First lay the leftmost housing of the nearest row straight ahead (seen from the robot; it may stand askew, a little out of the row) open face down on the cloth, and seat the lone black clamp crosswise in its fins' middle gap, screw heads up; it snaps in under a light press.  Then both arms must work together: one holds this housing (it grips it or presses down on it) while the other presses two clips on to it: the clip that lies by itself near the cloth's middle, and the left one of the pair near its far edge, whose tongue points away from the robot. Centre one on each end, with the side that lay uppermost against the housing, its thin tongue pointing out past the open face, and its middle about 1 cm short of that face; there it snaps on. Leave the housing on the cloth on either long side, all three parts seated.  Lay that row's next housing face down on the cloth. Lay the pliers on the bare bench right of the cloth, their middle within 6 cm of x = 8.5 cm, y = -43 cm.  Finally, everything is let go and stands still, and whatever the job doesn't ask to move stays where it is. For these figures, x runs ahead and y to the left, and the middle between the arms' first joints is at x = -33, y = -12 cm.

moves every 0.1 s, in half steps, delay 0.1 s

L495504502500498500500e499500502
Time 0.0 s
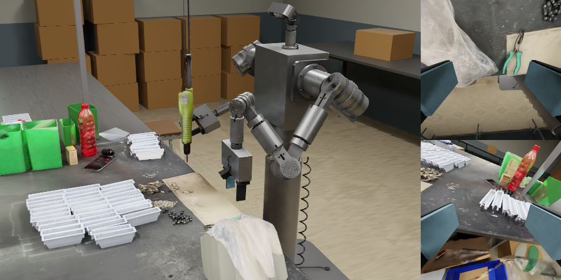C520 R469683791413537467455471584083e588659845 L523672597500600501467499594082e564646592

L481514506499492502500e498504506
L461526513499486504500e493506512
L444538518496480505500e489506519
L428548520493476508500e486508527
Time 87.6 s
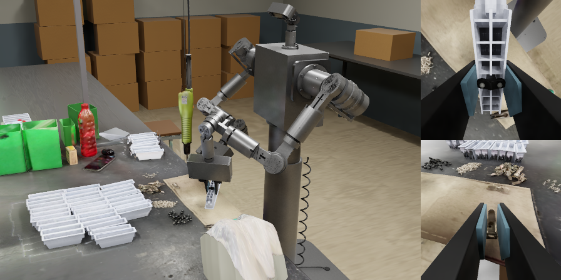C520 R487704715437557447435500576011e495656802 L505695649507594533598500479024e555651612

R505502510e495498507
R499502502
hold
hold
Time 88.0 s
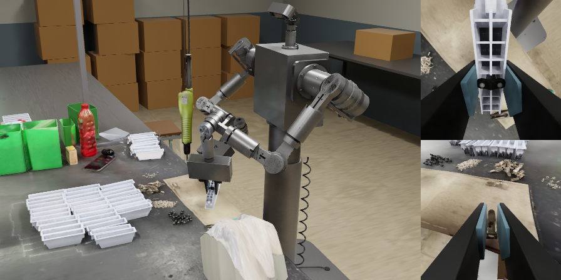C520 R488705717438557446435500576011e495657804 L505695649507594533598500479024e555651612

hold
R500500500473526475490 L499500502497458486490
R500500500443552451490 L500500500494416470490
R501502503438556447490 L499500502495408468490
R503504503440556448490 L499500504495408468490
R501504503440556448490 L500500504495410468490
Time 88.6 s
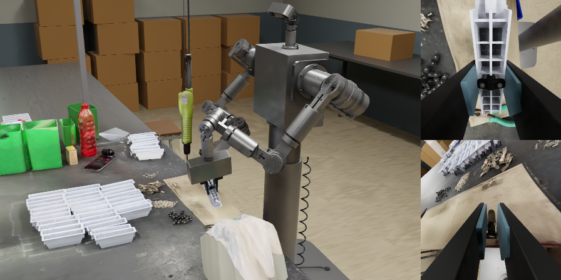C520 R488704717438557446474550583011e502663810 L504694649506594533591481538024e555653618

R501504503439556445490 L499500504493408467490e498504516
R501502503439556445490 L499500502493408467490e498502510
R504504501440556448490 L501500498493410467490
R504504501440556448490 L501500503495408468490
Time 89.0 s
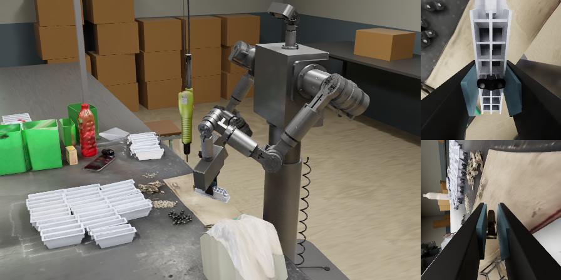C520 R488705717438557446534581547011e514670815 L504694649506595532535468588024e555654623

R504502501438556447490 L501500503495408468490
R501502503438556447490 L499500502495408468490e499500515
R502504501439556445490 L499498504495408468490e499500508
R502504501439556445490 L501500498493410467490
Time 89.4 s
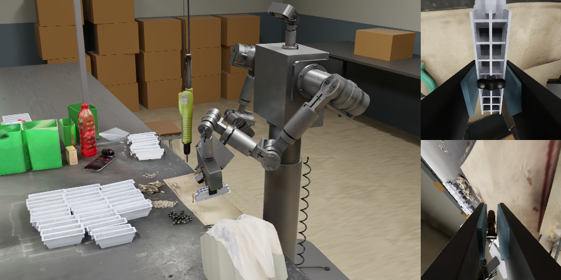C520 R489705716438557446574566484011e529675817 L503694649506594533458473586024e555654630

R504502501440556448490 L501500503493410467490
R504502501440556448490 L500500504493408467490
R502502501439556445490 L499500504495408468490e499498515
R502502501466532470490 L499498504498450482490e500500494
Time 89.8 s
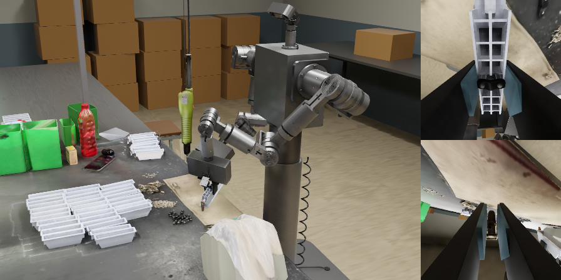C520 R489704716438557447571512430011e543677816 L503695649507594533406495534024e554653637

R503502499495506496490 L501500498499494497490
hold
hold
hold
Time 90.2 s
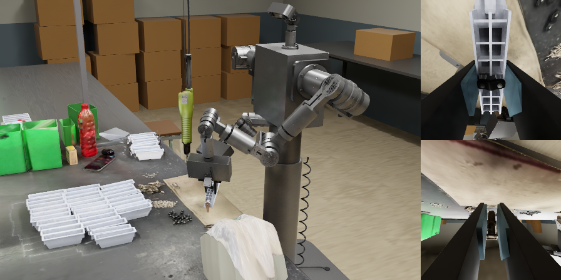C520 R489704716437557447565500424011e548677815 L504695649507594533402500522024e554654637

R500510500e501500503
R500528500e500500506
R502530501e500500506
R501514503e501500503
hold
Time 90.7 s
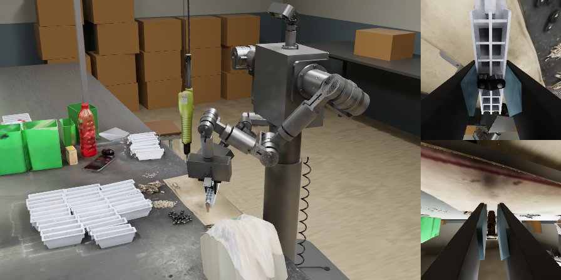C520 R489709716437557447565500424011e548677816 L504695649507594533402500522024e554654636

hold
hold
hold
R500502500500500500514
R500502500500500500512
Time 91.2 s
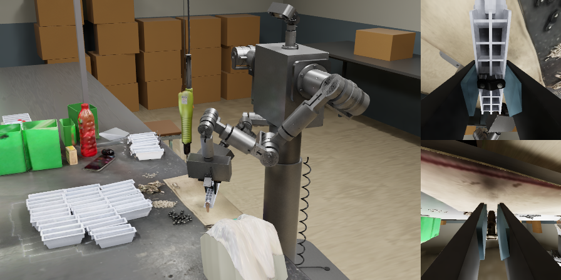C520 R489709716438557447565500424014e548677816 L504695649507594533402500522024e554654636

R500500500500500500505
hold
hold
hold
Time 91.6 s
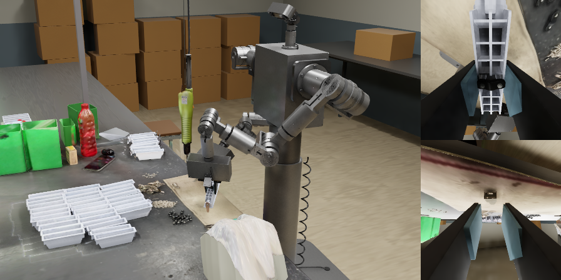C520 R489709716438557447565500424023e548677815 L504695649507594533402500522024e554654636

R500494500509500488500
R500486500517500478500
R498486495520500475500
R496492494521500473500
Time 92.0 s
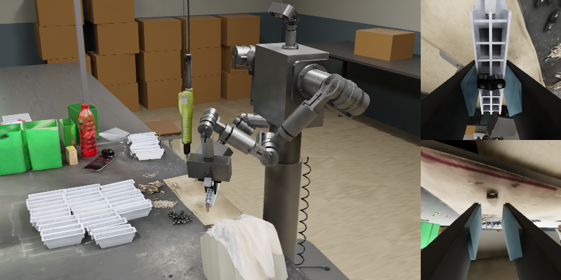C520 R489709717445569453565501424023e545677809 L504695649507594533402500522024e554654636

R496490492520500475500
R496494492521500473500
R496496492521500473500e429474439
R496494494521500473500e422468446
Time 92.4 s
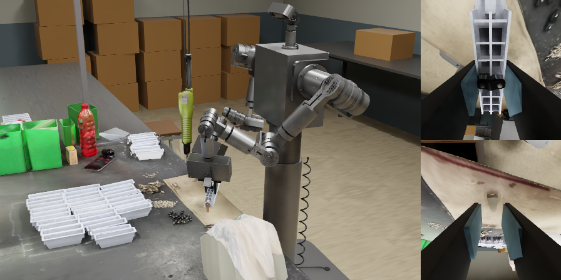C520 R489708716462586467565500424023e535674794 L504695649507594533402500522024e554654636

R492492497522500476500
R495494496522500476500
R496496494522500474500e433454450
R496494494522500474500e427446456
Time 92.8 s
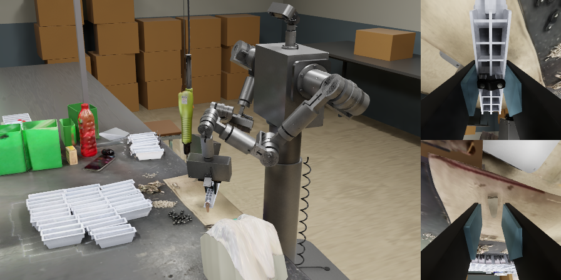C520 R489708716481597483565500424023e522666782 L504695649507594533402500522024e554654636

R492492499522500474500
R494494498521500473500
R495496496511500487500
R497496497e484486498
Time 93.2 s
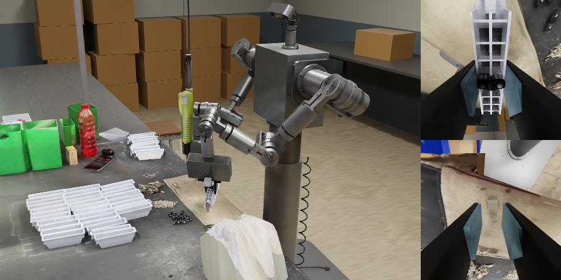C520 R488708716500600499565500424023e511656772 L504695649507594533402500522024e554654636

Re487494506
R495500502
hold
hold
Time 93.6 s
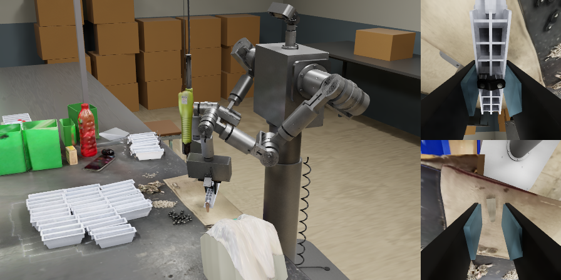C520 R489707716500600500565500424023e509655772 L504695649507594533402500522024e554654636

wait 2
R501508503500496500500e501502503
R506524507500486500500e505510510
R508526507502484501500e507512511
R505514504502494501500e502506505
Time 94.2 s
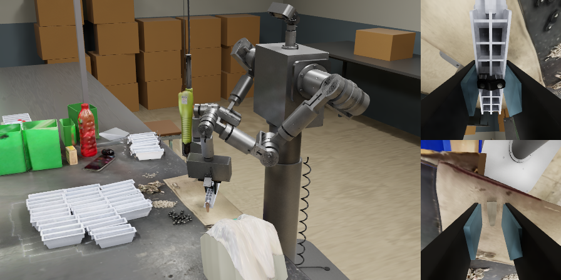C520 R489710716500600500570500429023e510656773 L504695649507594533402500522024e554654636

hold
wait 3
R499502502
R500504500
R500506500
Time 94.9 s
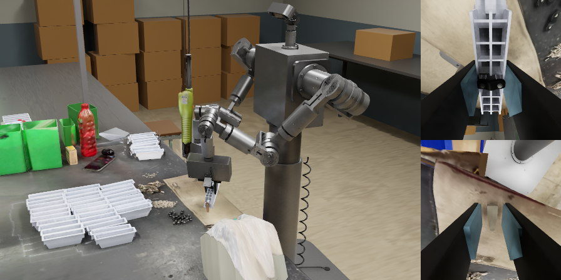C520 R490712717500600500571501430023e510656774 L504695649507594533402500522024e554654636

R500504500e475492514
R500504500e470490517
R494504504
R497506501
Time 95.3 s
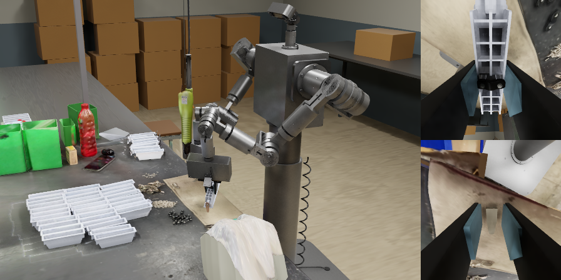C520 R490713717500600501571500430023e507655776 L504695649507594533402500522024e554654636

R500506500
R500504500e481492510
R500504500e476490512
R497506503
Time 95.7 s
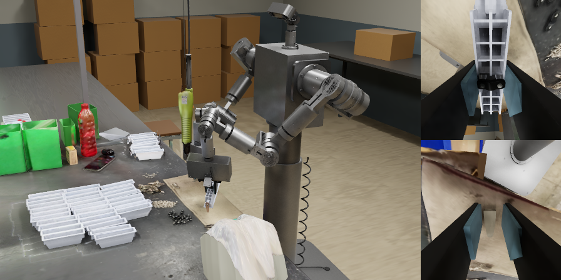C520 R490714717500600500571500430023e505654776 L504695649507594533402500522024e554654636

R499506502
R500504500
R500506500e484492509
R499506502e481490510
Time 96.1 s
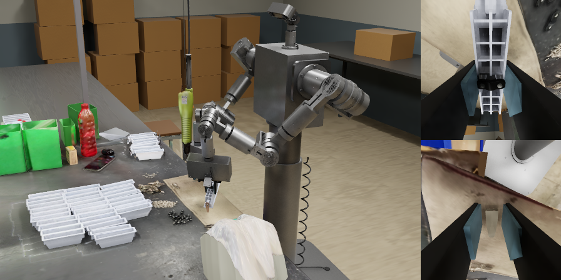C520 R490715716500600500571500430023e504653777 L504695649507594533402500522024e554654636

R500500500
R500500500
R497500501
R499498502
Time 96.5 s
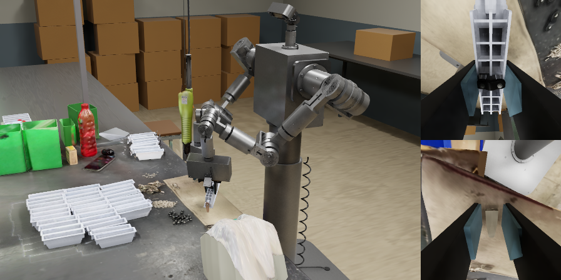C520 R490715716500600500571500430023e502652778 L504695649507594533402500522024e554654636

R499496502
hold
R500496500
R500492500
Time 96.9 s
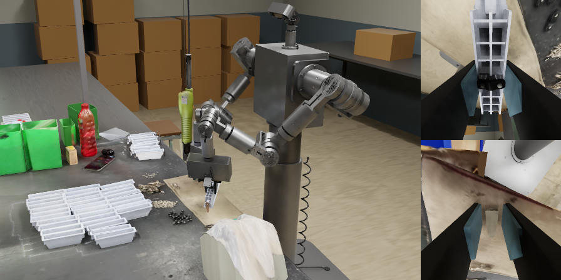C520 R490715716500600500571500430023e501652778 L504695649507594533402500522024e554654636

R500494500
hold
hold
hold
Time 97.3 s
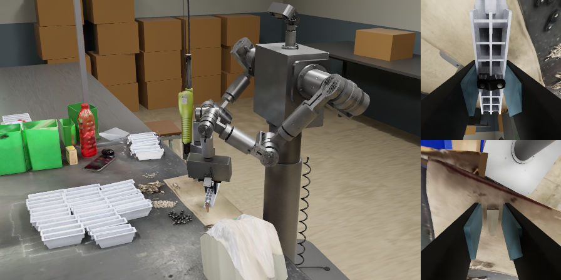C520 R490714717500600501571501430023e501652778 L504695649507594533402500522024e554654636

R500500500500500500477
R500500500500500500477
R500500500500500500490
R500500500500500500490
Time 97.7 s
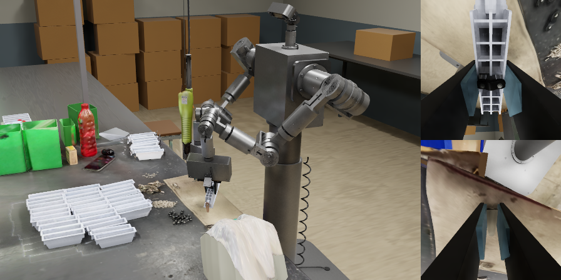C520 R490714717500600501571501430011e501652778 L504695649507594533402500522024e554654636

R500500500500500500490
R500480500
R500460500
R498454499
R499454497
R499474497498456499490e468472505
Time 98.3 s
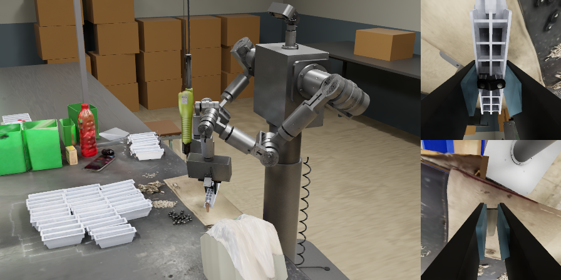C520 R490706717500600501571501430011e499649777 L504695649507594533402500522024e554654636

R500496500500412500490e463470514
R493500506501408503490
R497500501500406500490
R496500500500406500490
